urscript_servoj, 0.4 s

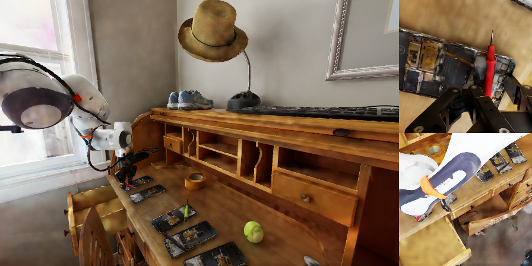R joints -23 58 46 -94 -51 127 -61, 637 173 194, -2 -2 -100, -97 -24 2, 32. Camera 232 -642 638, 78 60 -19, 61 -79 0
servoj([-0.4061, 1.0077, 0.8038, -1.6405, -0.8844, 2.2151, -1.0616])
rq_move(158)

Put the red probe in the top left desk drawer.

servoj([-0.4057, 1.0065, 0.8006, -1.6460, -0.8869, 2.2437, -1.0554])
rq_move(159)
